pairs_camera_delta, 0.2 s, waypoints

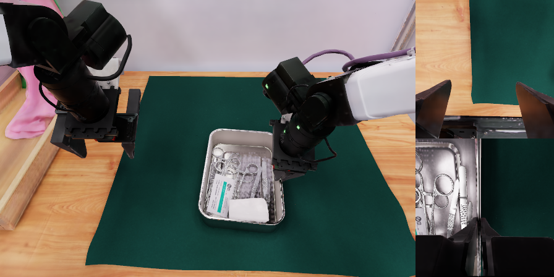R 149 73 563, -3 36 93, 99 13 -2, 5. L -182 20 497, 1 41 91, 100 0 -1, 86. Camera 494, -1 -71 -70

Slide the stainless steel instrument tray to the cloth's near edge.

R: position x=+0 y=+16 z=-16 rotation rx=-2.5 ry=-2.8 rz=-2.0 grip=-5 | L: position x=+0 y=+0 z=+0 rotation rx=+0.0 ry=+0.1 rz=+0.3
